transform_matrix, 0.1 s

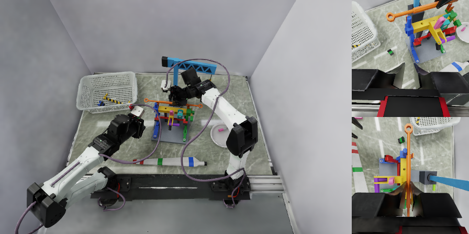R 374 -9 208, 20 69 -69, 98 -11 17, 12. L 250 151 176, 76 -42 -50, -47 -88 3, 28. Camera -150 -2 952, 50 -2 -86, 0 -100 2
right matrix: -0.046 0.979 0.199 0.374 0.712 -0.107 0.694 -0.009 0.700 0.174 -0.692 0.208; gripper: 0.012
left matrix: 0.452 -0.470 0.759 0.250 -0.214 -0.882 -0.419 0.151 0.866 0.027 -0.499 0.176; gripper: 0.028

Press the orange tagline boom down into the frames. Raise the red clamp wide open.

right matrix: -0.036 0.976 0.213 0.383 0.727 -0.121 0.676 -0.009 0.686 0.179 -0.705 0.194; gripper: 0.000
left matrix: 0.418 -0.517 0.747 0.249 -0.212 -0.855 -0.473 0.150 0.883 0.040 -0.467 0.176; gripper: 0.029
